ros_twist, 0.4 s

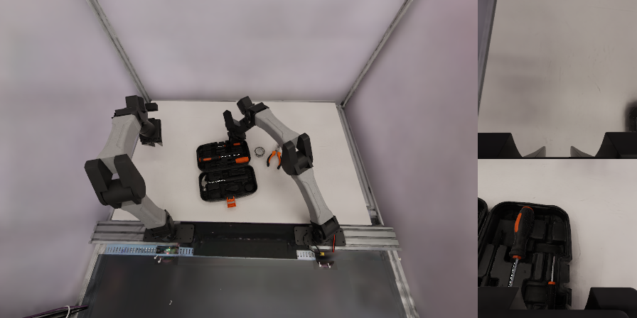R 430 63 49, -13 72 -68, 96 25 8, 21. L 348 386 128, 39 6 -92, 14 -99 0, 30. Camera -123 14 843, 49 1 -87, 2 -100 0

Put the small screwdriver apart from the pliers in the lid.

right_twist: {linear: {x: 0.000, y: 0.001, z: 0.000}, angular: {x: 0.00, y: 0.00, z: 0.00}}
right_gripper: {position: 0.022}
left_twist: {linear: {x: 0.000, y: 0.000, z: 0.000}, angular: {x: 0.00, y: 0.00, z: 0.00}}
left_gripper: {position: 0.030}
